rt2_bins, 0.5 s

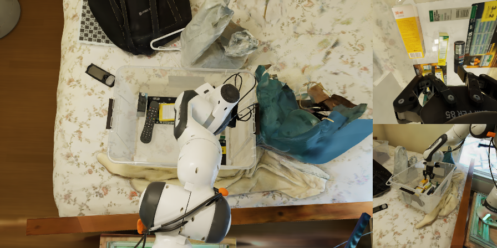R 603 -116 111, 2 25 -97, -99 12 1, 56. Camera 251 -68 1423, 24 1 -97, 3 -100 0

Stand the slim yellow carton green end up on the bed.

0 128 128 128 129 127 127 93
